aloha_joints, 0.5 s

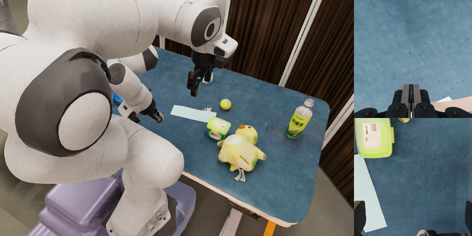R joints 0 -40 1 -154 0 113 44, 331 -246 305, -1 0 -100, -100 -2 1, 85. L joints -7 6 -38 -152 89 167 24, 288 -86 88, 40 -14 -91, 33 94 0, 1. Camera -225 -522 830, 56 37 -74, 56 -83 0
[-0.114, 0.097, -0.659, -2.656, 1.560, 2.907, 0.424, 0.01, -0.006, -0.701, 0.015, -2.683, 0.008, 1.976, 0.774, 1.00]

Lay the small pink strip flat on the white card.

[-0.088, 0.117, -0.661, -2.643, 1.383, 2.930, 0.597, 0.00, -0.006, -0.701, 0.015, -2.683, 0.008, 1.976, 0.774, 1.00]
